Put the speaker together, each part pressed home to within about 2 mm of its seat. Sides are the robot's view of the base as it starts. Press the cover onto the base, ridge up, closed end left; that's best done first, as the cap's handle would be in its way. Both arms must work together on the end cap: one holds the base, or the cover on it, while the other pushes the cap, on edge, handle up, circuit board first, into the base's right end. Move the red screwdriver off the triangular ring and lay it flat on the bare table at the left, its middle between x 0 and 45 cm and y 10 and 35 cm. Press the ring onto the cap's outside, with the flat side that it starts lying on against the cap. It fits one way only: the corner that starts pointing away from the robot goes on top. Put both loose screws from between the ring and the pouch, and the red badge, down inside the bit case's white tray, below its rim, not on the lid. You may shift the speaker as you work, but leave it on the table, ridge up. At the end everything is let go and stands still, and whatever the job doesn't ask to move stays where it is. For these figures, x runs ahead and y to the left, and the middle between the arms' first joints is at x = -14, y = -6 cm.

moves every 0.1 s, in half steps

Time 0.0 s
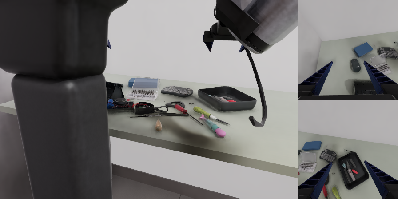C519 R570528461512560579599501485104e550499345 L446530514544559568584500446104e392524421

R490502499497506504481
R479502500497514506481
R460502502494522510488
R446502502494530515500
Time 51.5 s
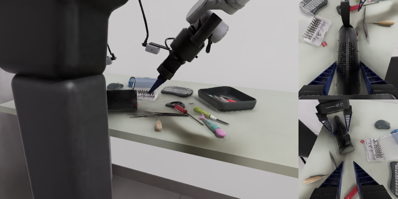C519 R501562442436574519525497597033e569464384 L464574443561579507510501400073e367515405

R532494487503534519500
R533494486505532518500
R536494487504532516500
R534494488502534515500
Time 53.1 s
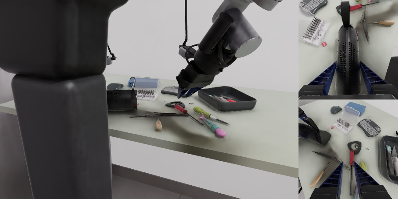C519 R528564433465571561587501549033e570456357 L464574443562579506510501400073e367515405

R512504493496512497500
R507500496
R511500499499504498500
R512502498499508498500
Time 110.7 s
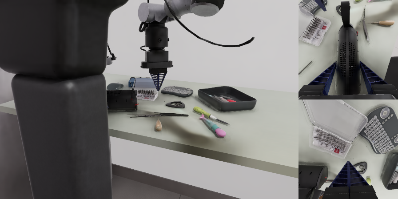C519 R508569469500600501598500520002e540481420 L464574443562579506510500400073e367515405

R463506511500516500499
R469512510500516500499
R471510509500512500499
R483514507500506500499
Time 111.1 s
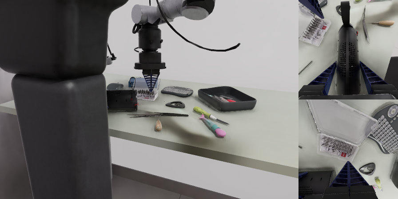C519 R502571471500600500599500511002e535484422 L464574443562579506510500400073e367515405

R494516506
R500518500502502499499
R499518498
R496516497
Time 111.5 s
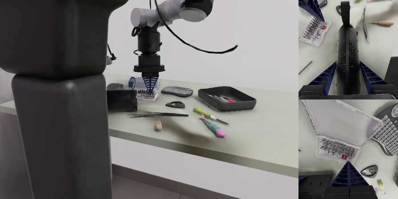C519 R502574471500600501600500509002e533485423 L464574443562579506510500400073e367515405

R497514499
R499514498
R501516497
R501512497
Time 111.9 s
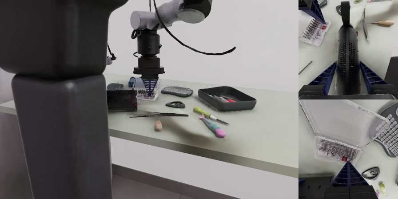C519 R501576472500600501600500509002e532486423 L464574443562579506510500400073e367515405

R501506497
hold
hold
R499502498500500500514
R499502498500500500508
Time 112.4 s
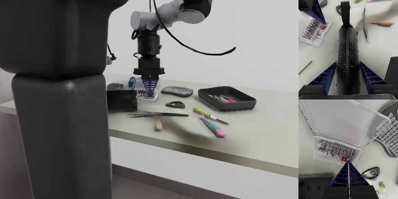C519 R501576471500600501600500509008e532486422 L464574443562579506510500400073e367515405

R499502498500500500505
hold
hold
hold
R500484500
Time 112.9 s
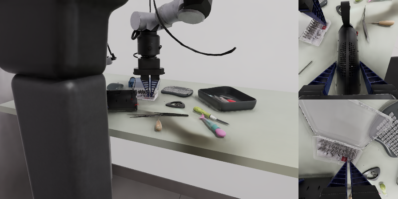C519 R501576471500600501600500509010e533486422 L464574443562579506510500400073e367515405

R500468500
R511458496496506500500
R520458487489512501500
R536476473485520502540
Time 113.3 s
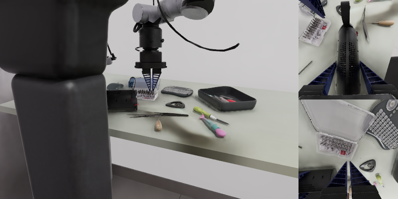C519 R504569468500600495600501504016e535483422 L464574443562579506510500400073e367515405

R545492466481526503540
R551502460477530504540
R551502460477530504540
R549502461479528503537
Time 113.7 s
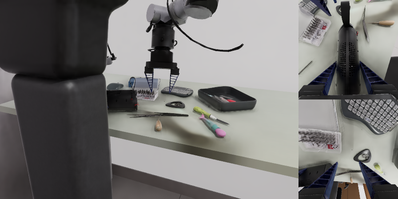C519 R512569461496598482599502486069e538483421 L464574443562579506510500400073e367515405

R546502463481526503521
R530500476488518502507
R526500481489514501500
R522500481489514504500
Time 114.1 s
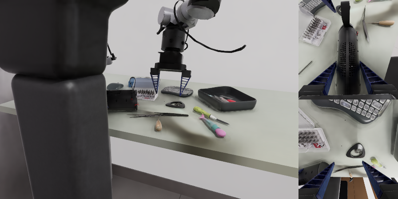C519 R520570455490596472596501472089e539483420 L464574443562579506510500400073e367515405

R522500481489514501500
R517500486491510500500
R512500489494508501500
R506498494497506502500e505486504
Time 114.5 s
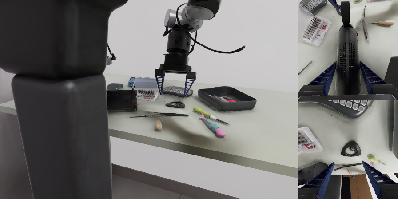C519 R523570452488594468594500466089e539483420 L464574443562579506510500400073e367515405

R506498494497506502500e505486504
R518498495496506497500
R514498492496506500500
R512498493496506500500
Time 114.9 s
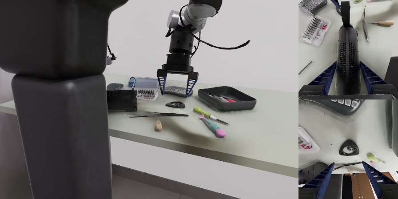C519 R524570450486593465592499462089e539482420 L464574443562579506510500400073e367515405

R509500495497506502500
hold
hold
hold
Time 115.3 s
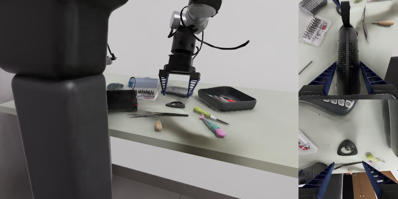C519 R525570450485592465592500460089e539482420 L464574443562579506510500400073e367515405

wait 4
R501512502
R500524504
R502520503
R504516500
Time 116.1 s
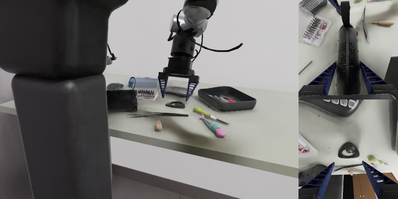C519 R525573451484592464592500460089e536483422 L464574443562579506510500400073e367515405

R504518500
R503518501
R504516500
R504514500
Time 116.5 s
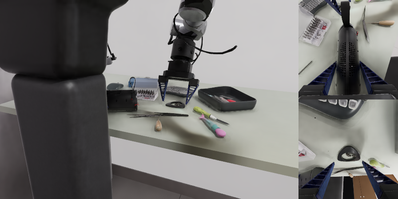C519 R525576451484592464592500460089e533485423 L464574443562579506510500400073e367515405

R504510500
R504510500
R504512500
R503508501499500498460
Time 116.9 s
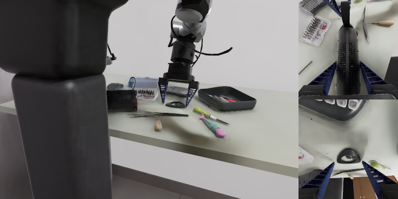C519 R525578451484592464592500460089e531485423 L464574443562579506510500400073e367515405

R503502501501500497460
R504498503501500497460e507494501
R504500500500498500460
R507500501501500497460
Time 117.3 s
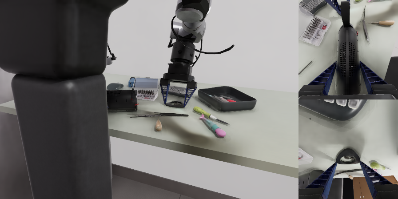C519 R525579451485592464592500460074e531485424 L464574443562579506510500400073e367515405

R503500501502500499460
hold
hold
hold
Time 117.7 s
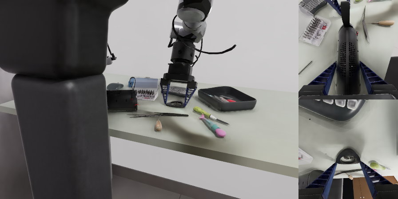C519 R525579450485592465592500460074e532485423 L464574443562579506510500400073e367515405

hold
hold
hold
R501488502
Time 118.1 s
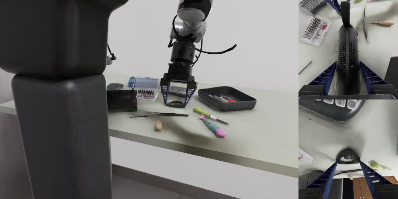C519 R525578451485592465592500460074e533484423 L464574443562579506510500400073e367515405

R501478502
R500460500
R497446499
R497454502
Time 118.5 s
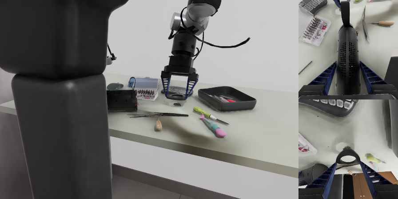C519 R525570450485592465592499460074e539481421 L464574443562579506510500400073e367515405

R497468502
R498484501
R499494503
hold
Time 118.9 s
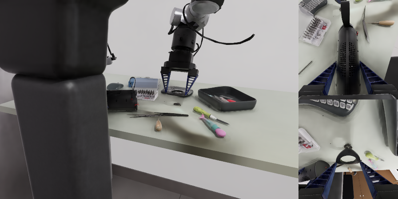C519 R525567451485592465592500460074e541479420 L464574443562579506510500400073e367515405

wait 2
R496500500506496499490
R494498501512494498490
R491498500522488499490
R488498502531484499490
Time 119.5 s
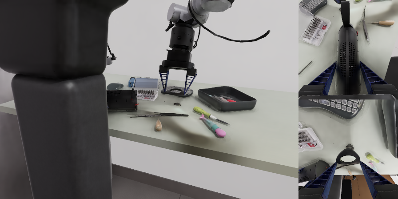C519 R524567452488596476594503465074e548478415 L464574443562579506510500400073e367515405

R484498500533482498490
R481496499533480498490
R483496498533482498490
R484496500533482498490
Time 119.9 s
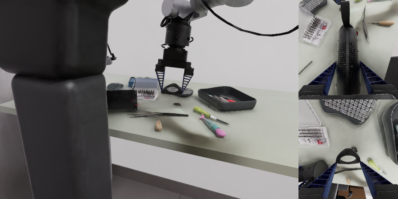C519 R522566453492600499597508478074e557475404 L464574443562579506510500400073e367515405

R483498498533482498490
R483498498533482498490
R484498495532482496490
R482496496532482496490
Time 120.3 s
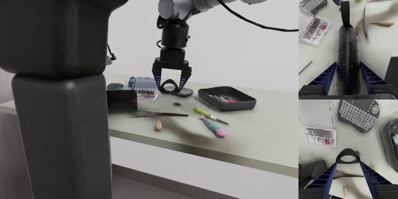C519 R519565455494598521599508490074e562474396 L464574443562579506510500400073e367515405

R479496496531482499490
R481498495531484499490
R483498494531484499490
R480498493531482499490
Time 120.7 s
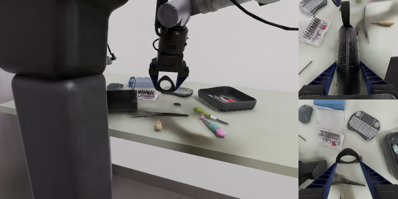C519 R516563456492588546600506507074e566476385 L464574443562579506510500400073e367515405

R483500494529482498490
R482502492527480499490
R484504491523478501490
R484506488520476503490
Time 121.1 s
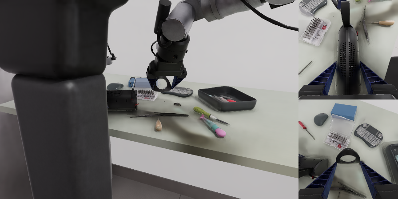C519 R512563456483578561597503523074e567477376 L464574443562579506510500400073e367515405

R487508489516474505490
R490510490514474504490
R492512490510470506490
R490514490508466507490
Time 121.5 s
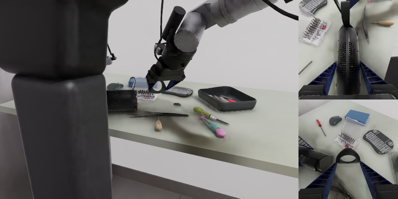C519 R508564454466570563589504544074e568474372 L464574443562579506510500400073e367515405

R495514491507466505490
R492514490505466504490
R495514491505466504490
R493512492506466506490
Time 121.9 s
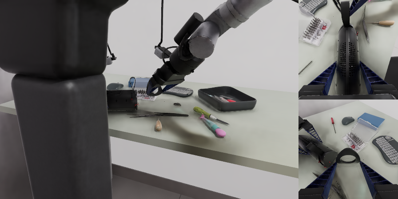C519 R505566453447565555575506566074e569468379 L464574443562579506510500400073e367515405

R492514490506464506490
R492514490505464504490
R494516490505464504490
R492514490505462504490
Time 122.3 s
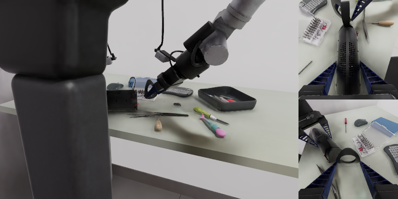C519 R502568451433560543558506581074e567465390 L464574443562579506510500400073e367515405

R492514490505462504490
R493514492507464505490
R492516490506464506490e482536521
R492516490506464506490e480542518
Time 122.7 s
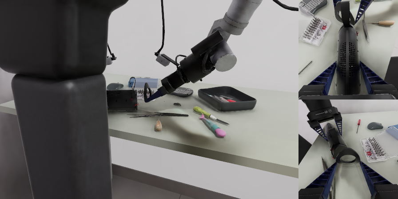C519 R499570448419555522530505595074e562470399 L464574443562579506510500400073e367515405

R490512494506466506490
R492512493505468504490
R497510495504480503490
R500510496504482503490e485534502
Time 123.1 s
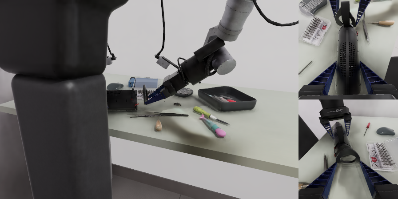C519 R497572447414551508510502599074e557476405 L464574443562579506510500400073e367515405

R495510491505478504490e479542503
R492508498505478504490
R495508496502480503490
R496508497502482503490
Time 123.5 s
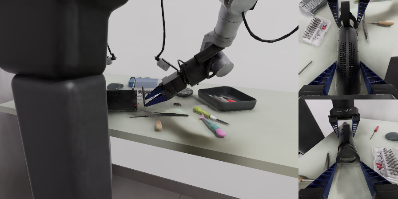C519 R496573446412548497496500600074e552482407 L464574443562579506510500400073e367515405

R501508497503490501490e487524501
R501506497e500512491
hold
hold
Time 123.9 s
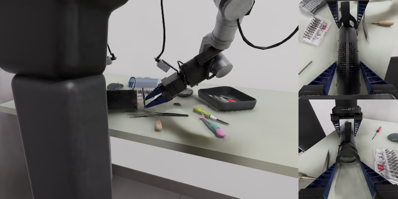C519 R496574446413548493491498600074e550485408 L464574443562579506510500400073e367515405

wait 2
R496502497
R492504498
R486506499
R483506498
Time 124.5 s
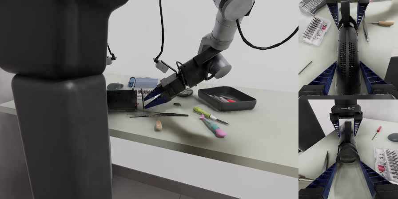C519 R494575446413548494492498600074e550486407 L464574443562579506510500400073e367515405

R485504497
R486502496e500512491
R486502496e500510491
R489498501
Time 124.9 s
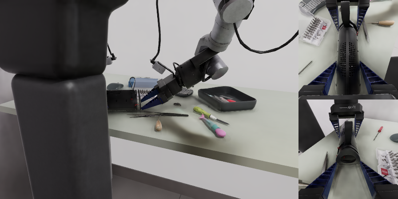C519 R492575445413548493492498600074e550487406 L464574443562579506510500400073e367515405

R488498500
R486498499
R487496498
R489496497
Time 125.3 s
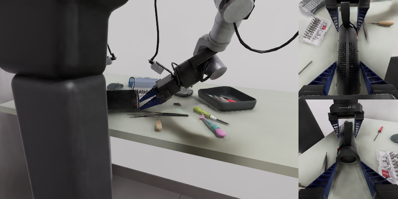C519 R491575445413549494492498600074e551486406 L464574443562579506510500400073e367515405

R487496498
R490496499
R492496498
R492496498
R492496498
R492496498
R493496499
R493496499
R493496499
R493496499
R493496499
R493496499
R493496499
R493496499
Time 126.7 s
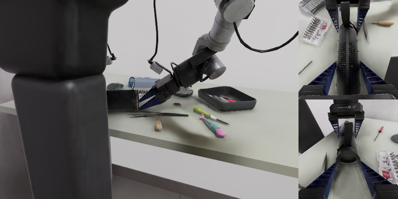C519 R490575445413549494492498600073e551486406 L464574443562579506510500400073e367515405

R493496499499498503518 L501500502500500500527
R493496499499498503518 L501500502500500500527
R496498500500500500515 L501498502502500499523
R510504501 L504492507503500496505
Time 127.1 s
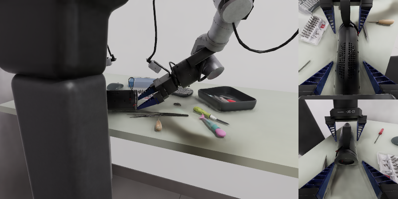C519 R488574445412547493491499600089e550486407 L464575442561579505509500400099e367515405

R508504498 L504494507
R504504500 L501496506
R504504500 L500498504
R509496500 L502490503
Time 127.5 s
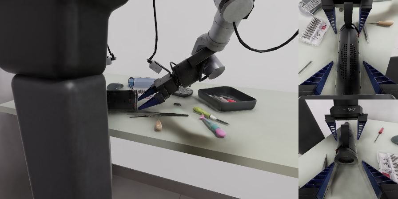C519 R489575445413548493492499600089e551486406 L464574443562578506509500400100e367515405

R519488501 L504480503
R531472503 L510464501
R539460504 L513452502
R535442506 L517446502
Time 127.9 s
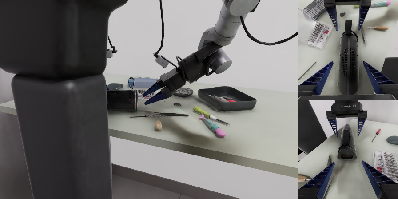C519 R495570445413548493491499600089e554482405 L465568443562579506509500400100e368516406

R526428506 L515446503
R515436503 L514458504
R510452501 L511468503
R504476500 L507484501
